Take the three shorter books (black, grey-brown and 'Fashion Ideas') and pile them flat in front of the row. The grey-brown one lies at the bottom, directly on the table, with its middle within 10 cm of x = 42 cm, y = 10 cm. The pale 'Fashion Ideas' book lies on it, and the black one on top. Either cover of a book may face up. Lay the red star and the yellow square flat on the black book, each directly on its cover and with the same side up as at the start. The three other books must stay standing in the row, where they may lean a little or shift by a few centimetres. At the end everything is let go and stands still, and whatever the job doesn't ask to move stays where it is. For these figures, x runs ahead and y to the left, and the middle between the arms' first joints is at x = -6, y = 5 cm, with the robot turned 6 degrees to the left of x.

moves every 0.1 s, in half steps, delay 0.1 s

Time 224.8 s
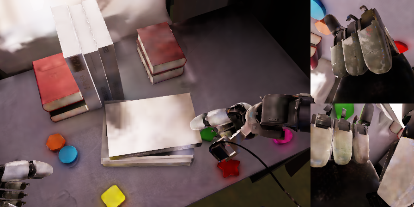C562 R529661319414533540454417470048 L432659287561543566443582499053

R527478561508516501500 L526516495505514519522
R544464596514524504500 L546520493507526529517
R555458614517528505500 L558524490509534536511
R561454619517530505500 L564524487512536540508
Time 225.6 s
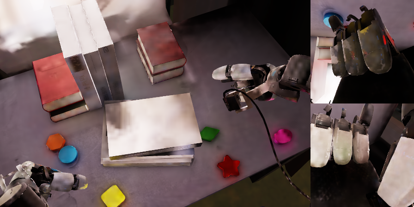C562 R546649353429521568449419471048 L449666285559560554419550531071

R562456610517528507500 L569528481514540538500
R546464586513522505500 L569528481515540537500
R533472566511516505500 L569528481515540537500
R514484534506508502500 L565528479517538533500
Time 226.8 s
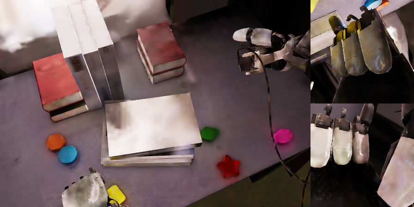C562 R558640374443510582447420472048 L471675278549575545433500574071

hold
L501506503
L501512503
L501512503501498498500
L499514502
L499516502
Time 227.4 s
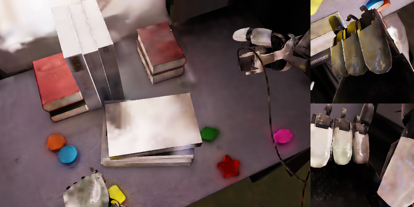C562 R558640374443510582447420472048 L472677278550574545433500574071

L500514500
L500514500
L499516502
L497514501
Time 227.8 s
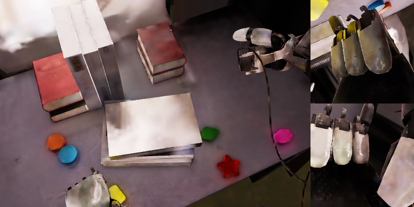C562 R558640374443510582447420472048 L472679278549574545433500574071

L498514499
L500516500
L500514500
L500514500
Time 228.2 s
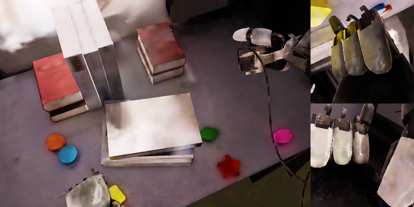C562 R558640374443510582447420472048 L472681278549574545433500574071

L500514500
L498514499
L500500500
L500500500
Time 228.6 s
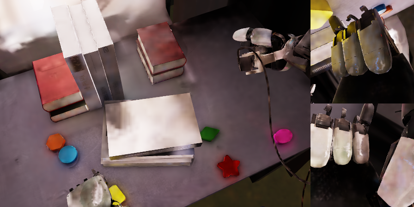C562 R558640374443510582447420472048 L472682278549574546433499574072

hold
hold
L501502498500500500460
L501502498500500500460
L497502501500500500460
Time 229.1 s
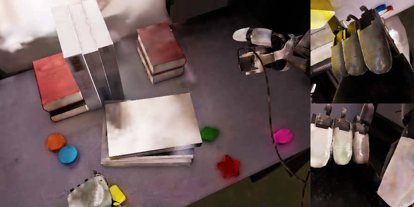C562 R558640374443510582447420472048 L473682278550574545433500574048

L495500502502500501467
L496500500502500501467
L496502500499500502467
L497476501
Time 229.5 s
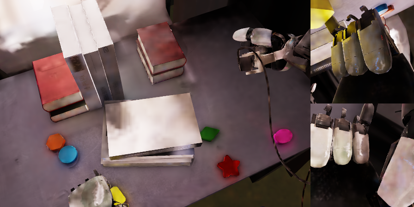C562 R558640374443510582447420472048 L473682278550574546433499574048

L497450501
L498458499
L501478503
L500494500
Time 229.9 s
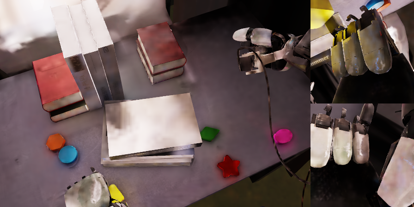C562 R558640374443510582447420472048 L472677279549574545433499574048

L503496497
L505496498
L505496498
hold
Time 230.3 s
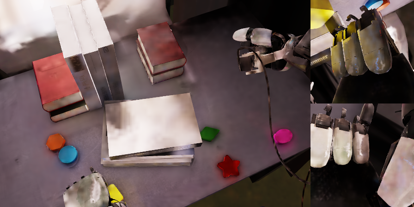C562 R558640374443510582447420472048 L472676278549574545433499574048

hold
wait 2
L492478510502498501490
L482454518501496503490
L468418535505494504490
